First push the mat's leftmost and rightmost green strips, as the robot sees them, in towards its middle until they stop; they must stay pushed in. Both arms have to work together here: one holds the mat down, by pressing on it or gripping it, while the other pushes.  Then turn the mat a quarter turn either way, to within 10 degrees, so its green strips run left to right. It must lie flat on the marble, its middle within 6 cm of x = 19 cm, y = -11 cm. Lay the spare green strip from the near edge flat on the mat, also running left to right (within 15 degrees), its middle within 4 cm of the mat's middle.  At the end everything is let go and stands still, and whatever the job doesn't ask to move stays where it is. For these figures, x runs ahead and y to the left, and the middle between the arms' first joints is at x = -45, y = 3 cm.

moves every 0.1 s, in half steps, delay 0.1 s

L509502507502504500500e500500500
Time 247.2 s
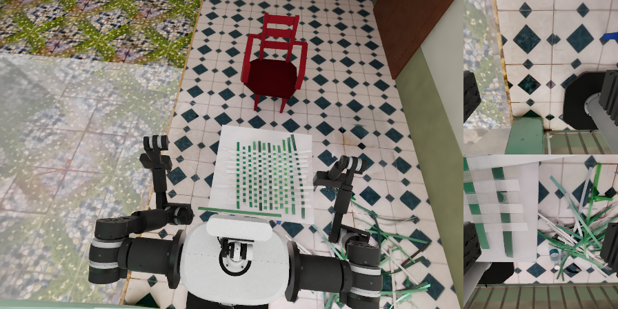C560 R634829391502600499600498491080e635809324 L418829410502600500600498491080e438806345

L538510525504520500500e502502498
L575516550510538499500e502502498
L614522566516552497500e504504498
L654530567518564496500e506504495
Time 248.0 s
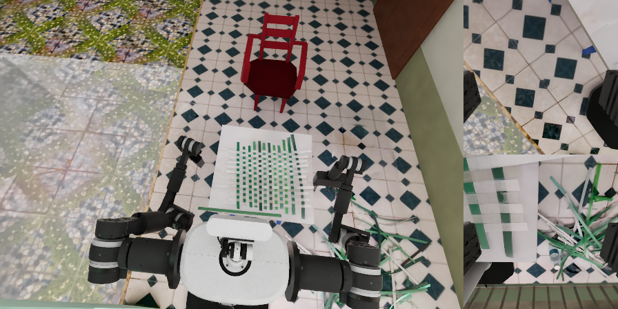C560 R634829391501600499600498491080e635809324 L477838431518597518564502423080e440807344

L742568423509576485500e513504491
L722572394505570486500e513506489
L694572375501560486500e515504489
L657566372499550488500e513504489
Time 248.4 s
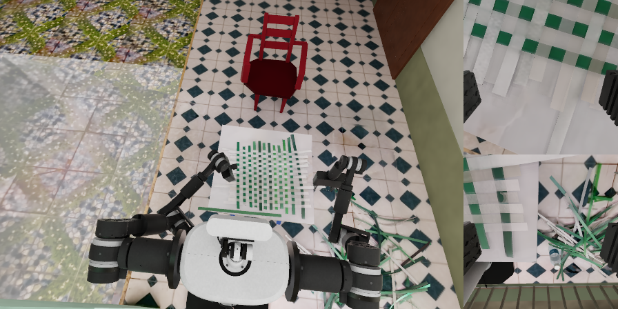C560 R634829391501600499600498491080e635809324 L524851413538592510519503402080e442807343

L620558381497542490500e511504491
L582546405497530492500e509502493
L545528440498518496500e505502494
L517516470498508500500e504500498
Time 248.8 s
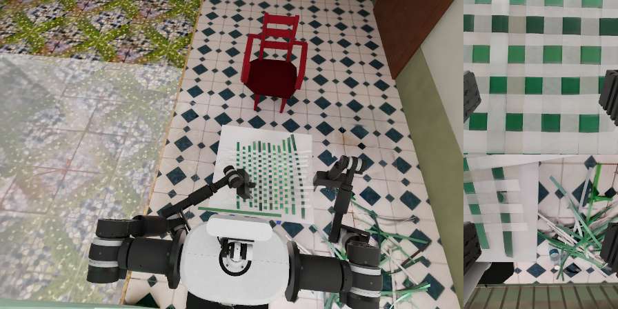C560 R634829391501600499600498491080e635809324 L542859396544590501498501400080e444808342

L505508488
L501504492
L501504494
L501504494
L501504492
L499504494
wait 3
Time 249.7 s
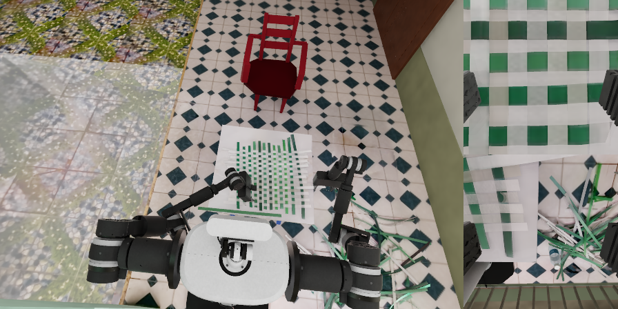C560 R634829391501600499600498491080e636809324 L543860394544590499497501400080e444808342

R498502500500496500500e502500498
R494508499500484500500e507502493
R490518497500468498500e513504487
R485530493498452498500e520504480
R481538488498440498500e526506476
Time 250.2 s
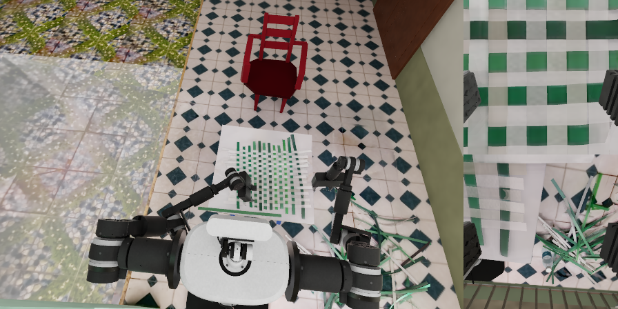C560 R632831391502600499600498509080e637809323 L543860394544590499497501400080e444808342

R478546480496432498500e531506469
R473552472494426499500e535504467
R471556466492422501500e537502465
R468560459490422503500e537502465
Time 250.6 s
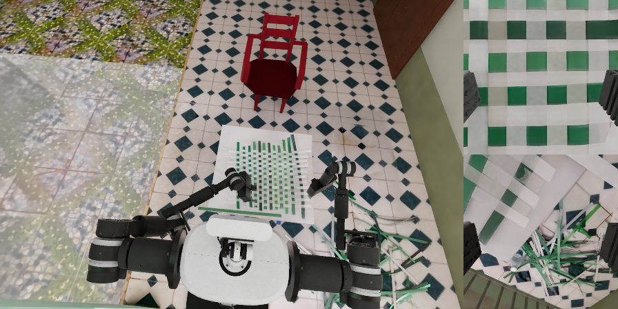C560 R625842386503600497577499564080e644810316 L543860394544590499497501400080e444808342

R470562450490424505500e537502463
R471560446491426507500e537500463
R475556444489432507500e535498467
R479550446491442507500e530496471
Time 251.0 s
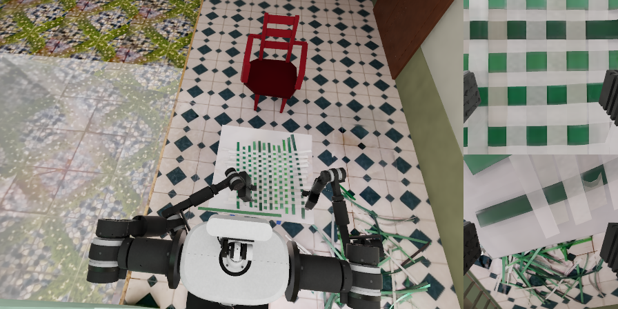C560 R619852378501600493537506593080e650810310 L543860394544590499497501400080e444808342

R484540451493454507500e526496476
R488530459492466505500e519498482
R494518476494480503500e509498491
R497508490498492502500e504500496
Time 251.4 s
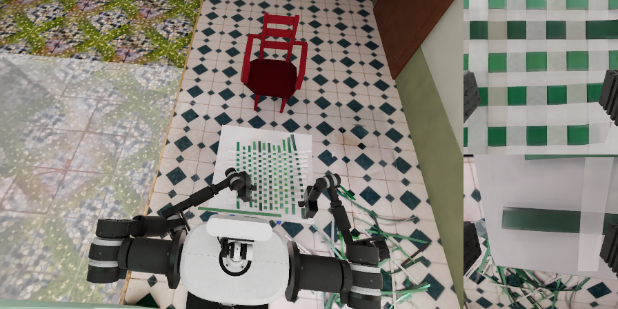C560 R615860369500599488507512599080e655810306 L543860394544590499497501400080e444808342

hold
hold
hold
hold
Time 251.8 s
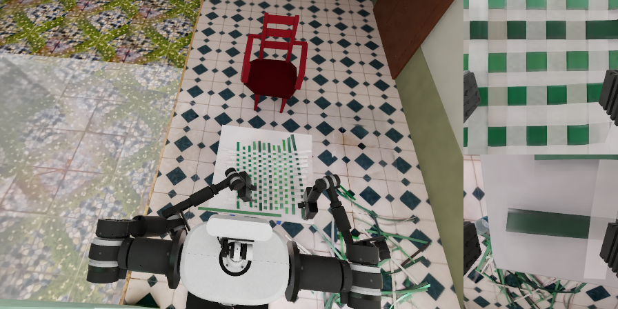C560 R615861368500599487505513599080e655810305 L543860394544590499497501400080e444808342

R500500500500500500460 L502500500500500500460
R500500500500500500460 L502502498500500500460
R500500500500500500460 L500504498500500500460e483494518
R500500500500500500460 L500504498500500500460e480494522
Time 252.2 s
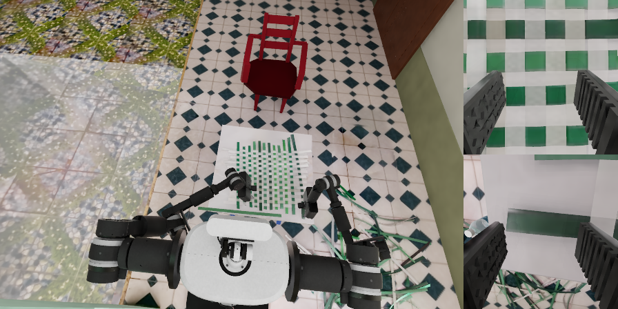C560 R615861368500599487504513599040e655810305 L544861393544590498496500400040e443808342

R500500500500500500465 L494506503502500502466
R500500500500500500485 L498504500500500500485
Re513490507 L500504498
Re515490507 L500504498
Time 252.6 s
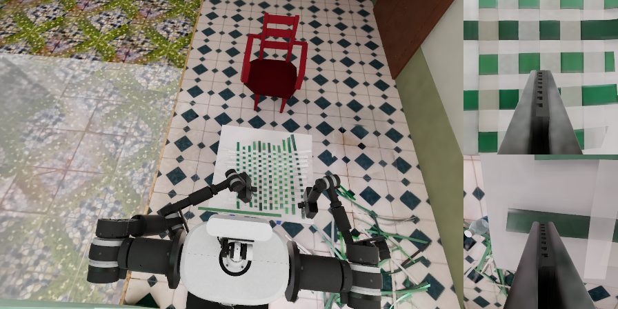C560 R615861368500599487504513599000e656810305 L544861392544590499496500400000e441807344

L502504498e493496509
L502504498e491496511
L498506500
L498504498
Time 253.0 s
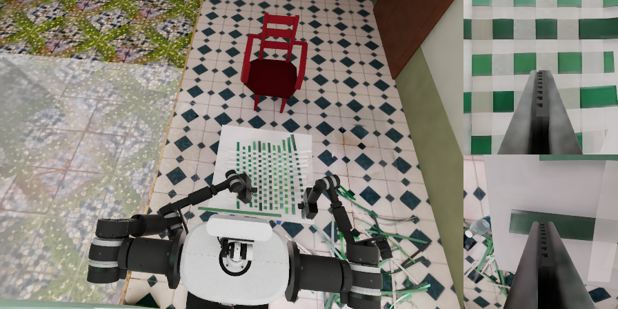C560 R615861367500599486504514599000e657809305 L544863391544590498496500400000e440807345

L500504496
Re513490507 L500504498
Re513490507 L500504498
L500504498
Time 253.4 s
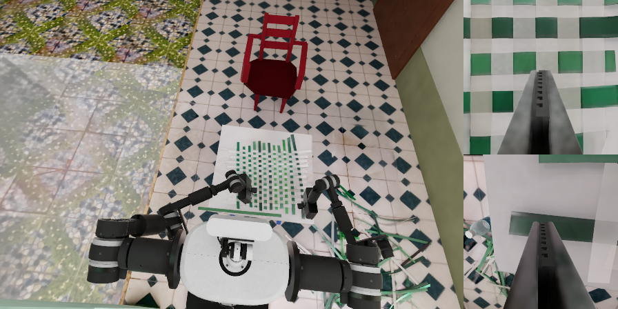C560 R615861368500599487504513599000e658808305 L544863391544590498496500400000e440807345

L500504498
L502504498
L502504496
L500504496
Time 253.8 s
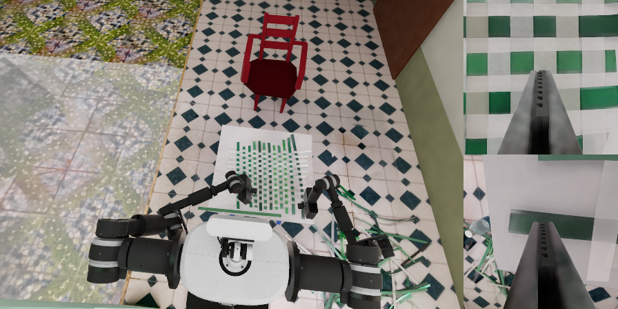C560 R615861368500599487504513599000e659808306 L544864391544590499496500400000e440807345

Re513490507 L500504498
Re513488507 L500506498
L500506500
hold
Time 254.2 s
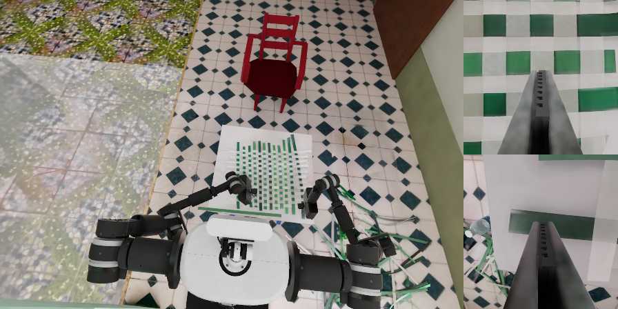C560 R615861368500599487504513599000e660807306 L544864390544590499496500400000e440808344

L500504500
L500504500
hold
L500502500
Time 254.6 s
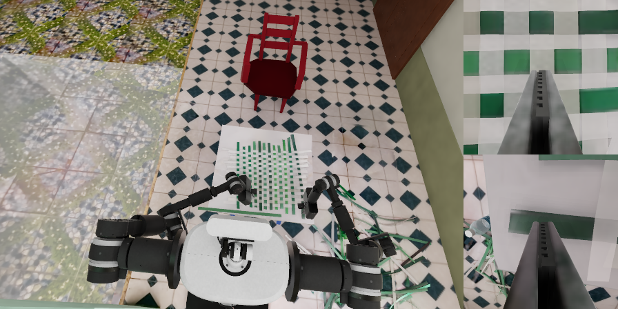C560 R615861368500599487504513599000e660806306 L544865390544590498496500400000e440808344

Re513490507 L500504500
L500500500
R500500500 L500500500
R496500498
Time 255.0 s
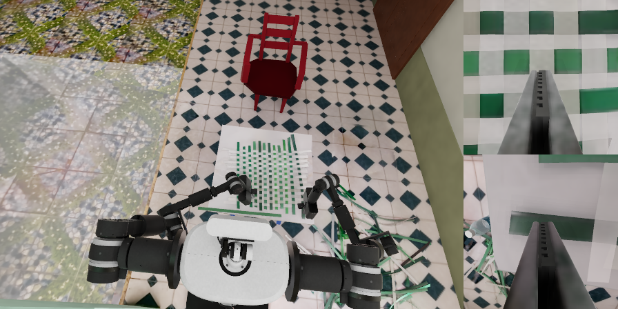C560 R615861368500599487504513599000e662805307 L544865391545589499496500400000e440808344

hold
L500502500
L500504500
hold
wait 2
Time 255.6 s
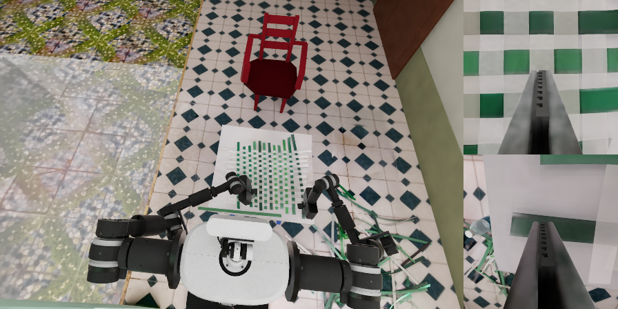C560 R615861367500599486504514599000e662805307 L545865391545589499496500400000e440808344

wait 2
R500502500
R500504500
R500506498
R500506498
R502506498
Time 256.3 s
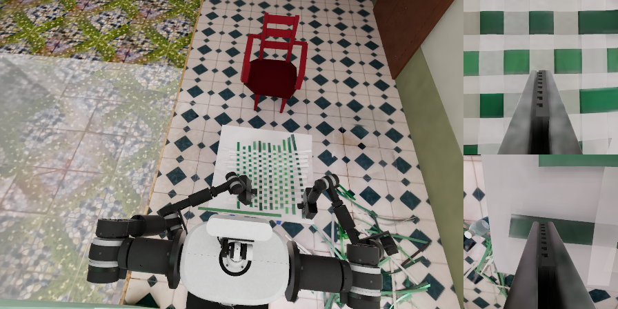C560 R615861368500599487504513599000e662805307 L545865391545589499496500400000e440808344

R502506500
R500504500e510492503
R500504498e512490503
R504506498
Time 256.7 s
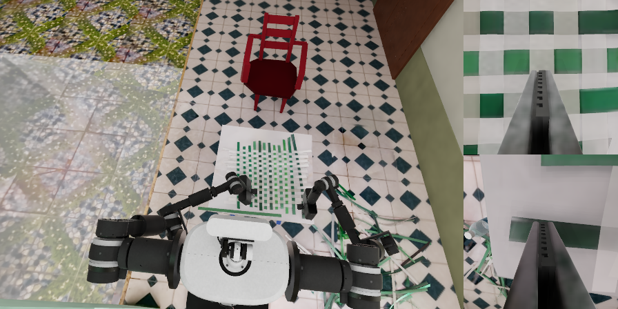C560 R615863367500599487504513599000e662805307 L545865391545589499496500400000e440808344

R502504500
R502504500
R500506498
R500506498
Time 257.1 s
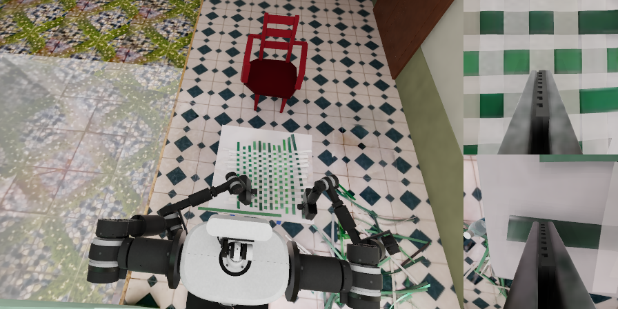C560 R615863367500599487504513599000e663804307 L545865391545589499496500400000e440808344

R500504498
R502504498
R500506500e510492503
R500504500e510490505
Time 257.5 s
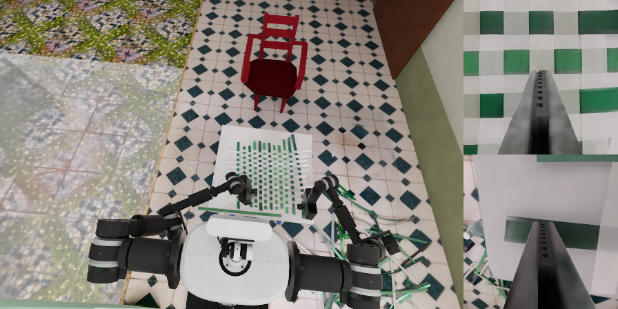C560 R615864367499599487504513599000e663804307 L545865391545589499496500400000e440808344

R502504500
R502504500
hold
R500504500
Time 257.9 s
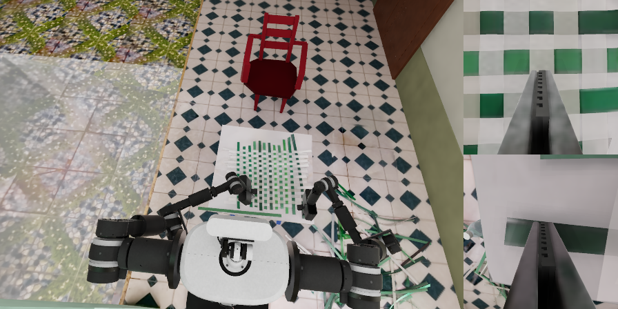C560 R615865367500599487504513599000e664803307 L545865391545589499496500400000e440808344

R500506500
hold
R500504500
R500504500e508492505
Re508490505
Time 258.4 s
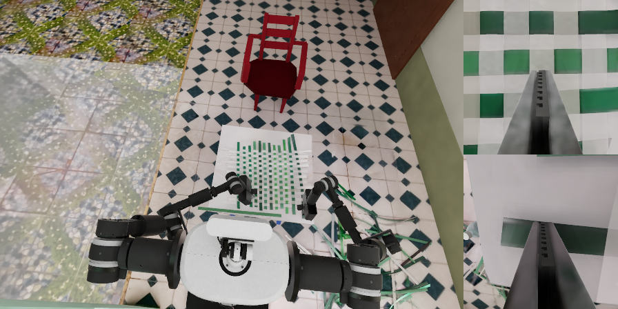C560 R615866367499599487504513599000e665803307 L545865391545589499496500400000e440808344

R500500500
R500500500
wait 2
R498502500
hold
R492502501
R490502501
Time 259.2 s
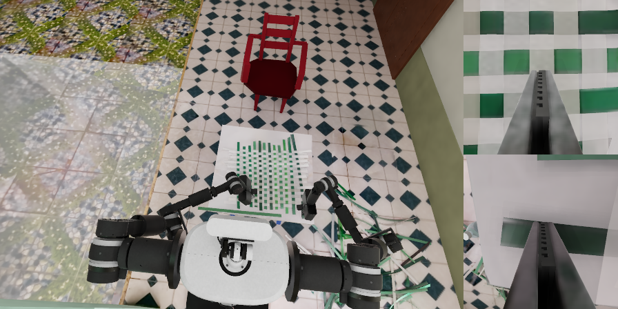C560 R615866367500599487504513599000e665802308 L545865391545589499496500400000e440808344

R486502501
R486502499
R484500499
R484500501
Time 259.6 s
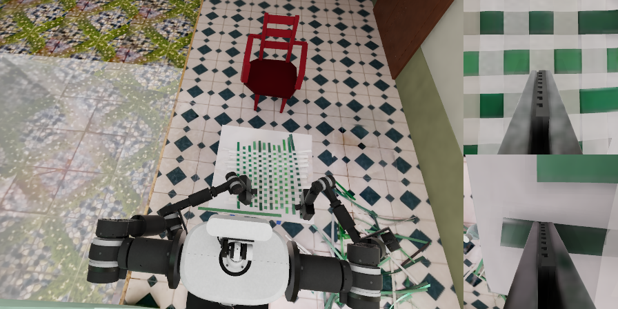C560 R612866368500599487504513599000e664803309 L545865391545589499496500400000e440808344

R488500501e501494510
R490498501e505492510
R492494501
R492492501
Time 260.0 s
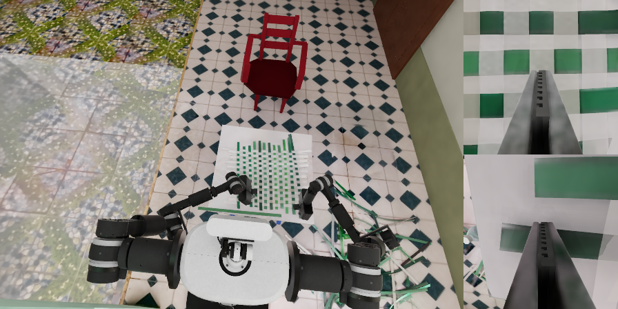C560 R610866368500599487505513599000e663802310 L545865391545589499496500400000e440808344

R496488500
R498484500
R503446514500500500540
R511408529500500500540
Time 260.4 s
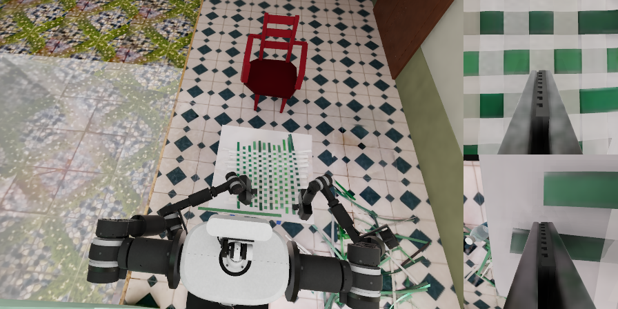C560 R609862367500599486504514599006e663802311 L545865391545589499496500400000e440808344

R508436527502500500532
R503480514502500500511
hold
hold
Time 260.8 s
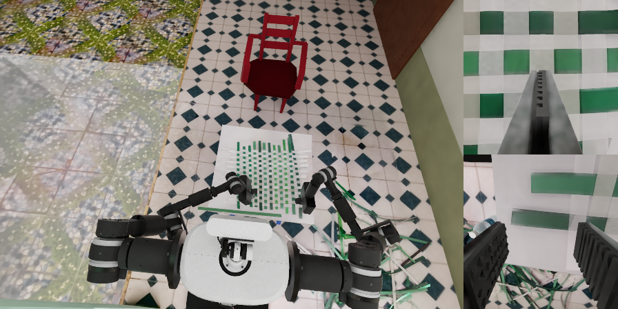C560 R610852371500599487504513599044e664799317 L545865391545589499496500400000e440808344

hold
L487482491
L477462484
L483474489
L494494497
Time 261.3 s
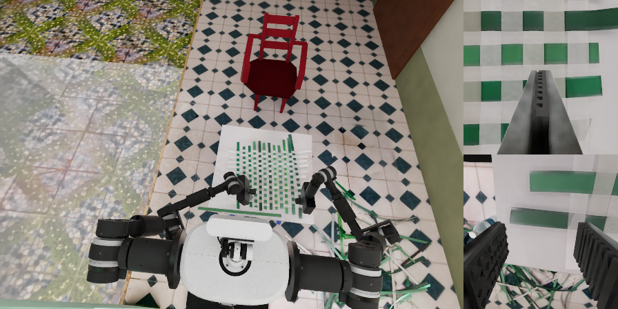C560 R610852371500599487504513599044e664799317 L542861389545590499496500400000e438809343

hold
hold
L483502487e485512487
L440504461e450538454
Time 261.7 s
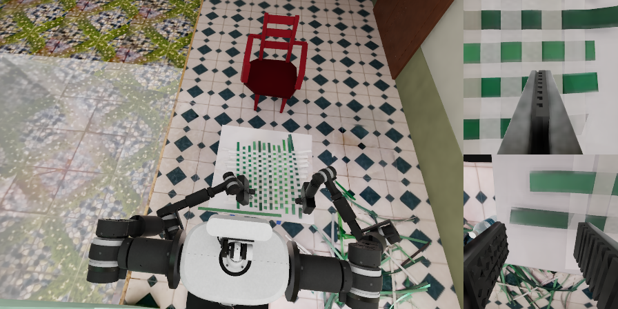C560 R610852371500599487504513599044e664799317 L541861388545590499496500400000e436810342

L406506438e423554428
L417508443e432544436
L459506471e465520467
L489504491
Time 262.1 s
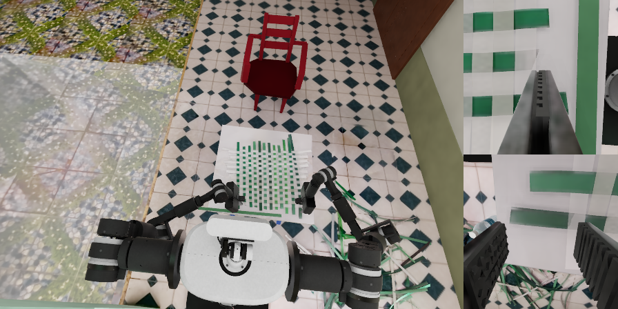C560 R610852371500599487504513599044e664799317 L526862377544590498496500400000e425818332

hold
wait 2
R501500508502500500500e498502498
R505498534508500501500e488508503
R512496565512500503500e475514508
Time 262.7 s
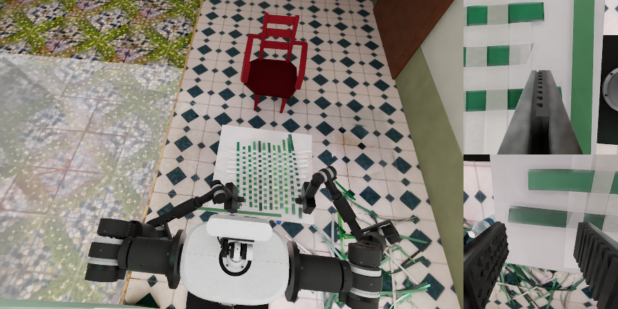C560 R611852374500599489504511599044e662800317 L526862378544590498496500400000e425818331

R520494591516500503500e461520513
R529494604518500502500e449522516
R541496607516500501500e441524519
R553500600514502499500e433524520
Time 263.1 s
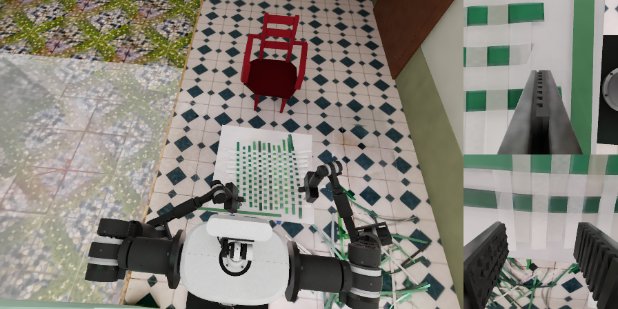C560 R617851392500600500502500600044e655803319 L526862378544590498496500400000e425818331

R562506585510502499500e431524518
R566516563e431522518
R564526541e433518516
R558536521496500502500e439516511
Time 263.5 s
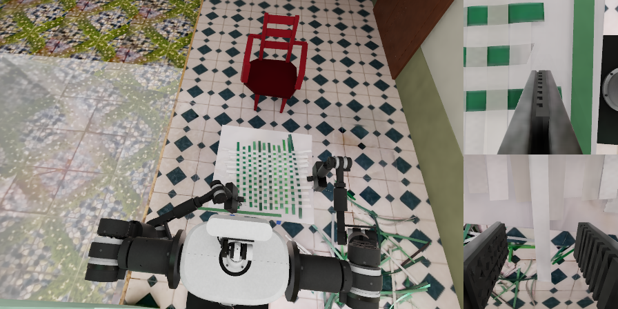C560 R632852408502600506501494600044e642807323 L526862378544590498496500400000e425818331

R551540504494498501500e445512511
R538538493492498503500e453510508
R523532488492500503500e464506505
R509520491e480504502
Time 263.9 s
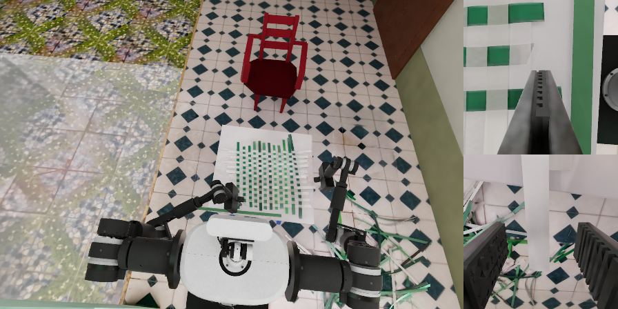C560 R642860409502600502500498600044e632809325 L526862378544590498496500400000e425818331

R502508496e492502499
hold
hold
hold
